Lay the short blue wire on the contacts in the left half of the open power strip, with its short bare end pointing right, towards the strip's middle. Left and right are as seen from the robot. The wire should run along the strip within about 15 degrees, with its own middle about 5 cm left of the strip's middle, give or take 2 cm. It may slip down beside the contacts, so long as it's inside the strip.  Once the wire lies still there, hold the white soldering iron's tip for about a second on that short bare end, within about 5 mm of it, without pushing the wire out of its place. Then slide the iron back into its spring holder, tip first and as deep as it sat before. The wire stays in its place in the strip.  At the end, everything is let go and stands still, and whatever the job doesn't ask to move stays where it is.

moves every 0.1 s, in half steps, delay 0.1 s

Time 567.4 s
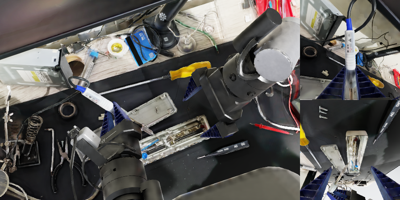C573 R524747312458589482539500408089e608679287 L477739318478535591571442540021e453711201

L477464507486506510490e456490532
L465476510477512520490e445484548
L458478512475516526490
L457484511473516525490
L458488512473514527490
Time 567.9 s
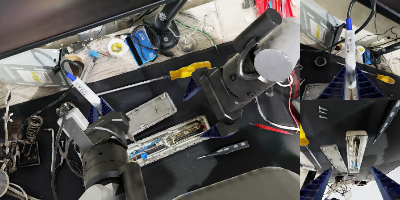C573 R524747312458589482539500408089e608679287 L469735319480549585583463542021e443708210

L460488513472514529490
L465492512473514531490
L464492514477514533490
L472494514480512536490
L474494515483512539490
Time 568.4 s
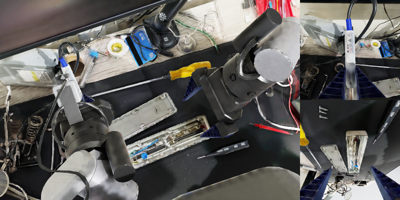C573 R524747312458589482539500408089e608679287 L458733322471563572594503534021e436701226

L484496516485512541490
L486494519489510543490e521494538
L491494520491510541490e526498531
L491498516493510542490
L492500518494510544490
